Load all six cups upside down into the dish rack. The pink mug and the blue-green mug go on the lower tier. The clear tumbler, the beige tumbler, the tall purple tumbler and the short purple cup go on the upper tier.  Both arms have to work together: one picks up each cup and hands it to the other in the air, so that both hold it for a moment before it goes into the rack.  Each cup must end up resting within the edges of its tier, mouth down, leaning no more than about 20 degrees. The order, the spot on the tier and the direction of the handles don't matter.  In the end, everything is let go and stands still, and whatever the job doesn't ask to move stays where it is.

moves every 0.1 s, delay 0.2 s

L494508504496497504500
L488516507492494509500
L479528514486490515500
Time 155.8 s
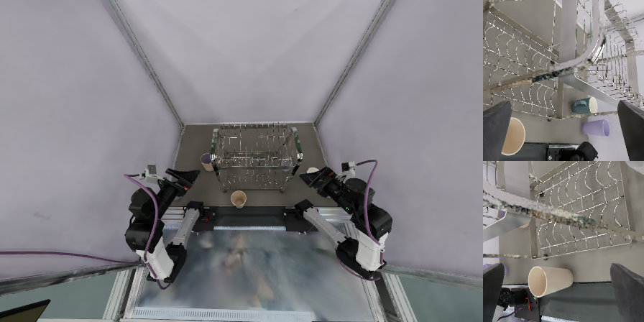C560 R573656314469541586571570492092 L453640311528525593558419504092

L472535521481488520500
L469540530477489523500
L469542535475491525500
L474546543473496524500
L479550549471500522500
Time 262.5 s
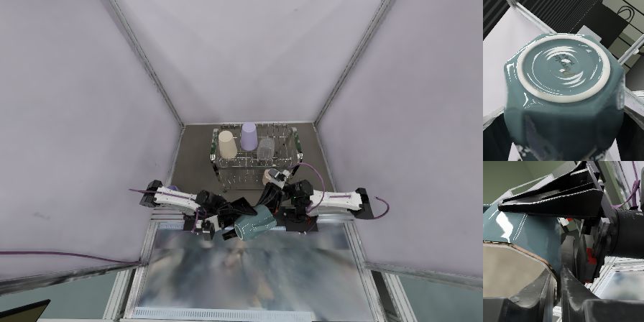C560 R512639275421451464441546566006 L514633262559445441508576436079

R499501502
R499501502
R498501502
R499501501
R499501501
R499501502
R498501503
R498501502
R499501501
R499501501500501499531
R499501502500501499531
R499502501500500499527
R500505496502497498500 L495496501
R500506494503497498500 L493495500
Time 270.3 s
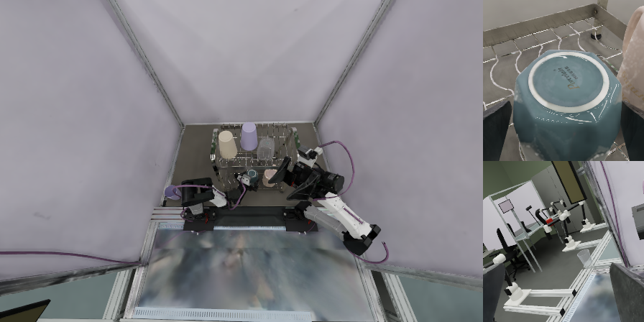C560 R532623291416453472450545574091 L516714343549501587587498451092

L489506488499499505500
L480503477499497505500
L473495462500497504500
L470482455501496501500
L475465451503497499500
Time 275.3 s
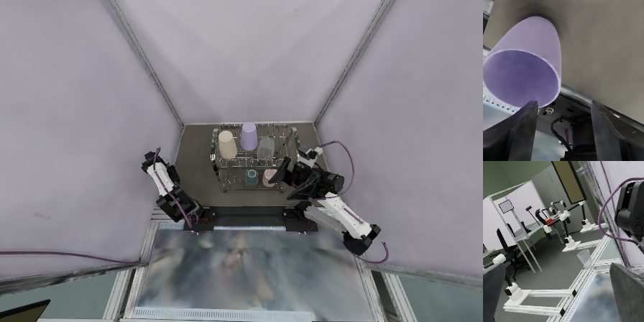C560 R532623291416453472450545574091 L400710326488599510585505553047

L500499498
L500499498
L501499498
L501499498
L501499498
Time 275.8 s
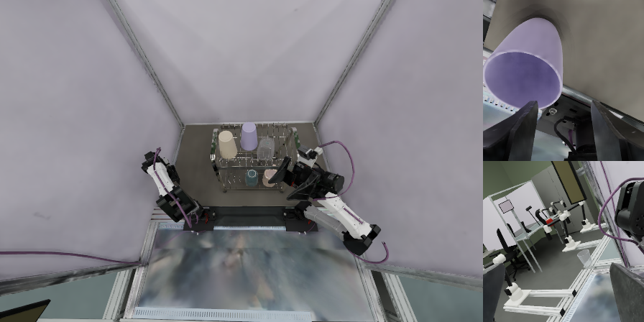C560 R532623291416453472450545574091 L400710326488599510586506551047

L501499498
L501499499
hold
hold
hold
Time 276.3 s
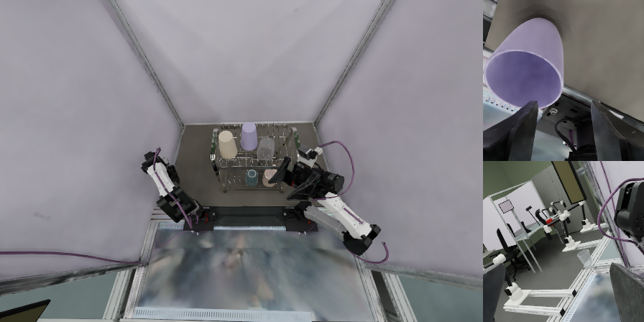C560 R532623291416453472450545574091 L400709326487599510586506551047

hold
L500511496500500500500
L499521493501500501500
L498532494
L494535500503500503500
L492529506503501503500
L492524507503501503500
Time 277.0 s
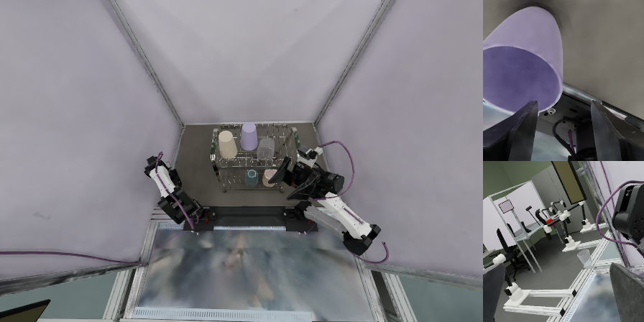C560 R532623291416453472450545574091 L402718321490599507585505552047

L491513508503501503476
L491508508503501503476
L492503507503501502482
L493503506
L495503504
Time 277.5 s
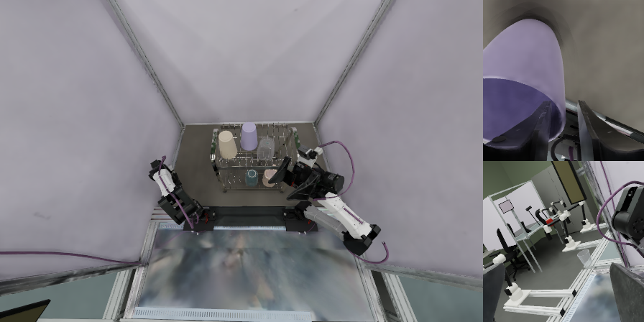C560 R532623291416453472450545574091 L401723322488599509586506551023

L496503504
L497502504
L498502503500500500478
L499502502500500500478
L500501501500500500486
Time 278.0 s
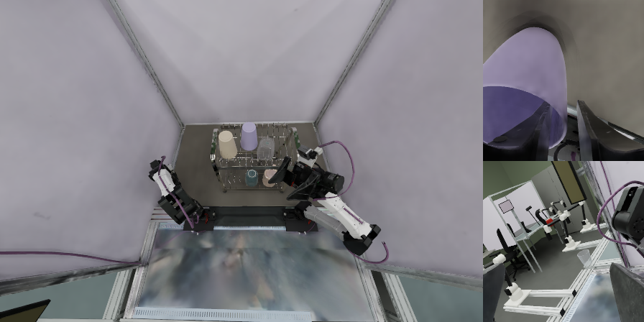C560 R532623291416453472450545574091 L400724323487599510586506551015

hold
hold
hold
R498498504497502500500 L502488498499499499496
R496496508494504500500 L504476497498499498496
R494492513491507501500 L508457499500499497496
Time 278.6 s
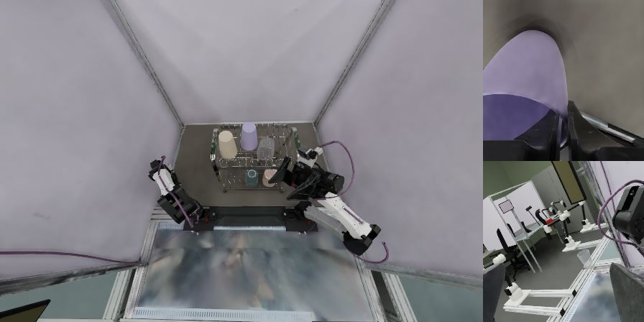C560 R532623291416453473451545574091 L400724323488599510586506551006

R493490516489509501500 L511441503503498496496
R492488520487512501500 L521428511510496494496
R492487522486514501500 L533421516516495491496
R491487525484515500500 L545418520521495489496
R491488527484517499500 L552417523525494487496
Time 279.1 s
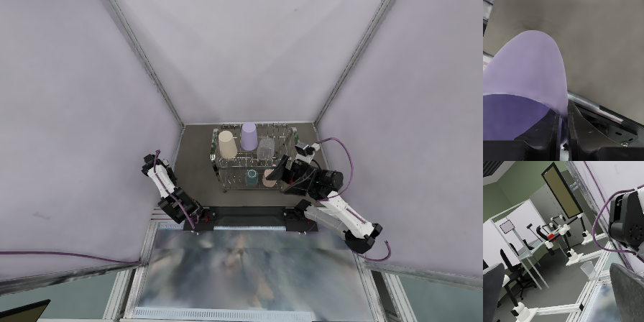C560 R529619296414450486456557569091 L401706327489598517585500552006

R491490528483518498500 L556418524527494485496
R492492528483518497500 L557419524529494483496
R492495528484518496500 L557419523530495482496
R493497528484518495500 L556417522531495481496
R493498528485518494500 L555414520531497480496
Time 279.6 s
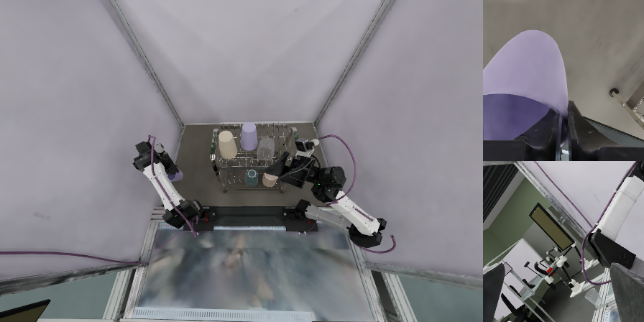C560 R527614303414451511467572561091 L416677338498587549582474551006

R493500528485518494500 L553411519532498480496
R494501527486518494500 L550409517532499479496
R495501526486517494500 L549408515532500478496
R497500524487517494500 L546404513533502478496
R499498523487517495500 L545400512533503478496
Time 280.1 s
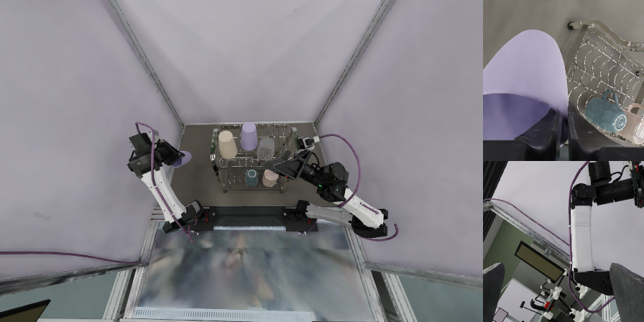C560 R524612311415461536482585549091 L432648346511564576573443538006

R500499521487516495500 L545399508533506477496
R500499520487516495500 L546398505532509476496
R501499520487516495500 L549403499529513475496
R500499518487515496500 L553404493527516474496
R501501517487515496500 L558414484523521473496
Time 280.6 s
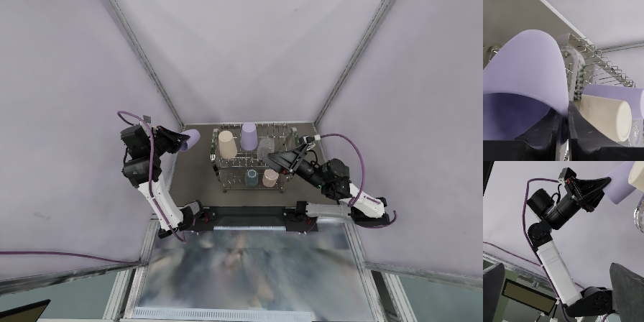C560 R523611317421475556495594535091 L448618349529531591557418510006

R501501515487516496500 L559422477520523473496
R501501513487516497500 L557437471515524474496
R501501513487516497500 L556447467511525475496
R502503513487517497500 L555463466506526477496
R502503511488517497500 L554473466503526478496
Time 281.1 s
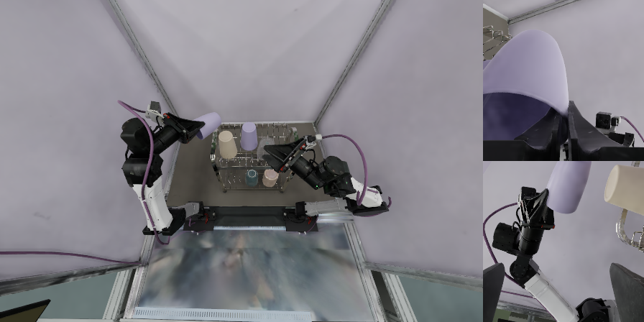C560 R522610321432489572505598520091 L473598342564505576529406482006

R501504507490515498500 L554490471500526481496
R501504506492514498500 L554502475498525482496
R501504504494510499500 L543508483498518486496
R500501502495507500500 L533507489499513489496
R500501500497504501500 L515490493503505490496
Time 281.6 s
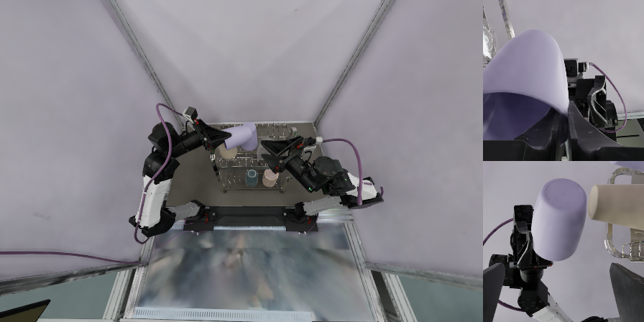C560 R521610324446501584511599506091 L497606331589501546508401487006

L502478494506501490496
L495472494507499490496
L494474494507498492496
R499501498 L494478494506498493496
R499501498 L494480494505498494496
